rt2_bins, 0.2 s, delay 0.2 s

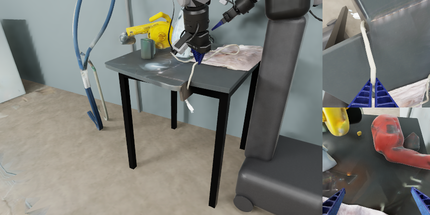R 334 -212 126, 79 13 -60, 15 -99 -2, 103. L 205 285 70, 9 -30 -95, 92 -33 19, 7. Camera -182 1142 357, 49 -73 -47, -84 -55 -3

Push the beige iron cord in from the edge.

0 128 128 128 128 128 128 0 133 124 135 132 124 111 255
